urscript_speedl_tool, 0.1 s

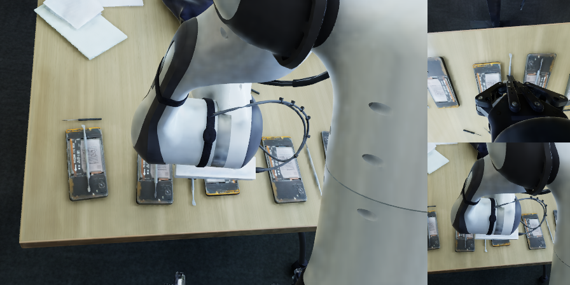R 117 837 485, 0 100 0, -100 0 -7, 5. Camera 850, 16 82 55, 98 -19 0

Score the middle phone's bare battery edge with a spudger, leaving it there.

speedl(in_tool([-0.021, -0.017, -0.136, -0.02, 0.71, -0.03]), a=5)
rq_move(255)
